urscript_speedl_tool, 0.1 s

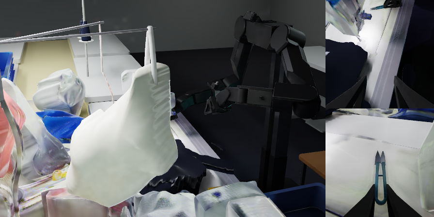R -18 847 2150, -76 43 -48, -54 0 84, 17. L 219 663 1780, -49 70 53, 83 20 52, 44. Camera 859, 0 34 94, 100 0 0

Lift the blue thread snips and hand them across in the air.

speedl(in_tool([0.072, -0.015, -0.063, 0.01, -0.04, -0.04]), a=5) # right
rq_move(255) # right
speedl(in_tool([0.000, 0.000, 0.000, 0.00, 0.00, 0.00]), a=5) # left
rq_move(141) # left
